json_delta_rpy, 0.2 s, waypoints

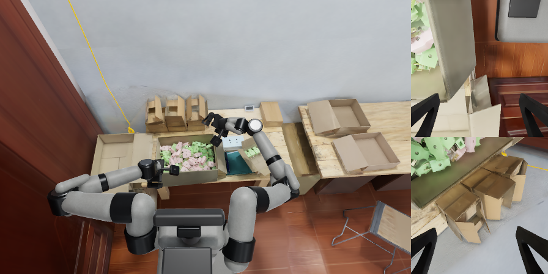R 538 -76 243, 40 61 -68, 11 71 70, 89. L 305 176 141, 0 0 -100, -100 0 0, 89. Camera -163 -34 1239, 54 -2 -84, -2 -100 1

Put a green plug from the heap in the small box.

{"right": {"position": {"x": -7.4, "y": 31.6, "z": -22.8}, "rotation": {"roll": -5.2, "pitch": 0.9, "yaw": 3.4}}, "left": {"position": {"x": 1.1, "y": 1.9, "z": 0.0}}}
